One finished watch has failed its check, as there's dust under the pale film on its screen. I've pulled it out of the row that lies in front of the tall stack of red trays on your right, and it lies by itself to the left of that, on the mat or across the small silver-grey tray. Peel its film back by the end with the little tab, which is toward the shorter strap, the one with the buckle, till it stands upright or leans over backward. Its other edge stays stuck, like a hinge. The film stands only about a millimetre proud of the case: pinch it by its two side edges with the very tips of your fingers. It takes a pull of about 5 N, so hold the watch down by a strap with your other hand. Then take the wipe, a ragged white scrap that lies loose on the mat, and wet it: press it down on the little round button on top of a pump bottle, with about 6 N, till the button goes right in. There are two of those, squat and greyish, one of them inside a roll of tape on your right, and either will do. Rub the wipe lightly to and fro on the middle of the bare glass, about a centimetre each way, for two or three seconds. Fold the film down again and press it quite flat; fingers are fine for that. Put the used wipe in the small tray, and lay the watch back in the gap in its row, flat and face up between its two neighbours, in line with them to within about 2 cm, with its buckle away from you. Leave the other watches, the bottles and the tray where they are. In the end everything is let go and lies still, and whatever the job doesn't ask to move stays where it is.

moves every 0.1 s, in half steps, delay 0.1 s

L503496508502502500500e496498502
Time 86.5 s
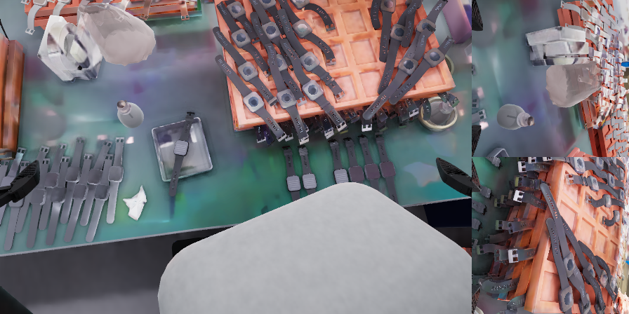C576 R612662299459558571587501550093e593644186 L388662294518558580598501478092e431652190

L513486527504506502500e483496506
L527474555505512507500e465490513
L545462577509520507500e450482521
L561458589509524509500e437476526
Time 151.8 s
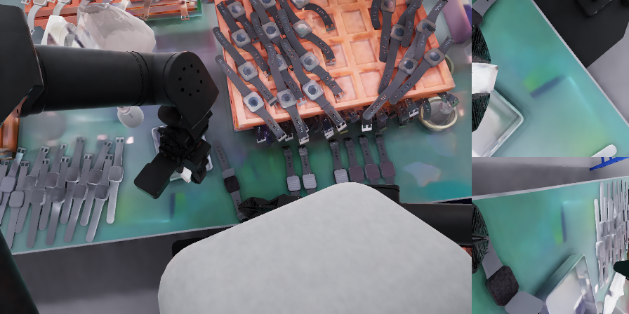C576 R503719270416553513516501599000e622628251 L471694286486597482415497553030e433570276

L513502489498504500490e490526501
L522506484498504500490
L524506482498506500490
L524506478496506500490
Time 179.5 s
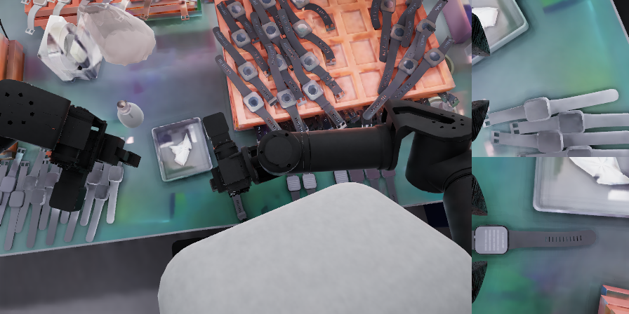C576 R496711286497600508594500534048e582627282 L431692297498600507403496525046e390592239

hold
hold
hold
hold
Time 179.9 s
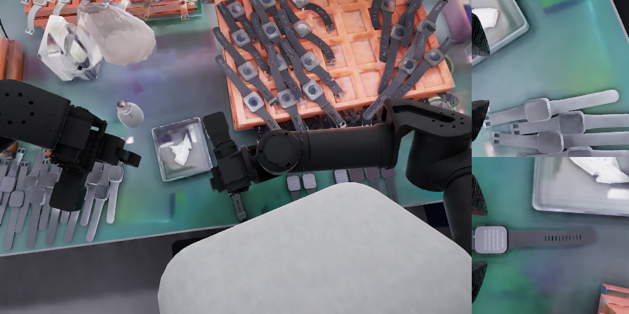C576 R496711287497600508594500533048e581627283 L432692297499600507403497525046e390592239

hold
hold
R502510500
R502520498
R504524498
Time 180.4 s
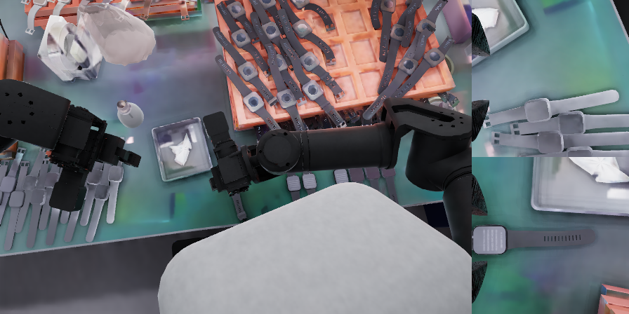C576 R496713287497600508594500533048e581626283 L432692297499600507403497525046e390592239

R505526494e497492506
R504526496e495490508
R506522501
R502520500
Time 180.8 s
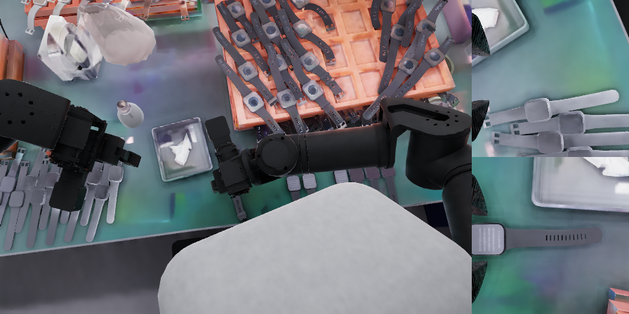C576 R497718286497600508594500533048e580626283 L432692297499600507403497525046e390592239

R500518500
R500512496500498500472
R502506498500498500472
R502502498500500500478
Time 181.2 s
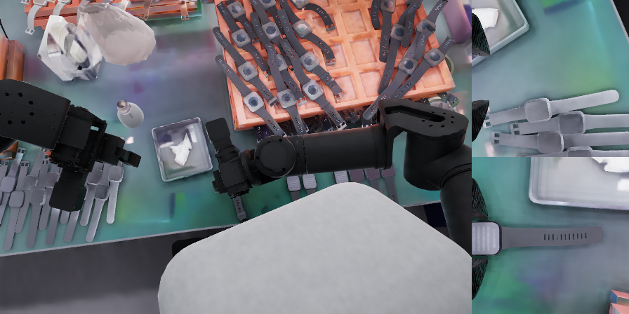C576 R497720287497600508594500534038e580626283 L432692297499600507403497525046e390592239

R502502498500500500483
R502502498500500500483
R502502498500500500483
R502492498
R502480498
R500470498e505478515
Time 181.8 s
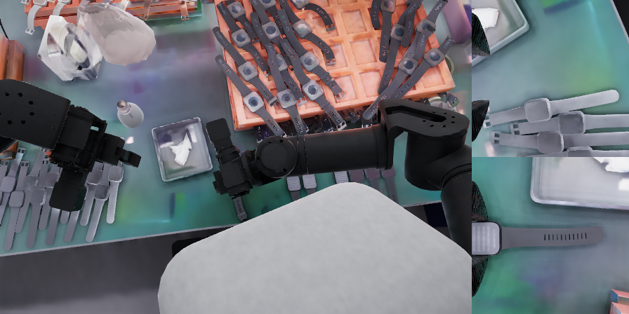C576 R498719286497600508594500534038e580626284 L432692297499600507403497525046e390592239

R498464502e504474519
R502468500
R505470494496500500490
R503470492492500497490
